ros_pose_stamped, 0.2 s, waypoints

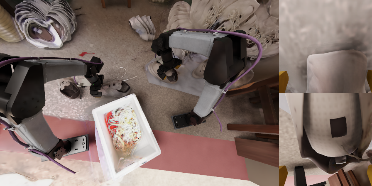R 312 -302 160, -22 -45 -87, 43 -84 33, 93. L 321 180 47, -6 2 -100, 98 -16 -6, 93. Camera 52 11 669, 29 -15 -95, -20 -98 10
right_pose: {position: {x: 0.3117, y: -0.3017, z: 0.1603}, orientation: {x: 0.947, y: 0.191, z: -0.156, w: 0.205}}
right_gripper: {position: 0.0930}
left_pose: {position: {x: 0.3215, y: 0.1800, z: 0.0469}, orientation: {x: -0.762, y: -0.646, z: 0.014, w: 0.027}}
left_gripper: {position: 0.0930}

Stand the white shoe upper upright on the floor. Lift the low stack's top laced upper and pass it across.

right_pose: {position: {x: 0.3181, y: -0.3116, z: 0.1462}, orientation: {x: 0.952, y: 0.190, z: -0.123, w: 0.205}}
left_pose: {position: {x: 0.3258, y: 0.1831, z: 0.0219}, orientation: {x: -0.765, y: -0.643, z: 0.003, w: 0.012}}
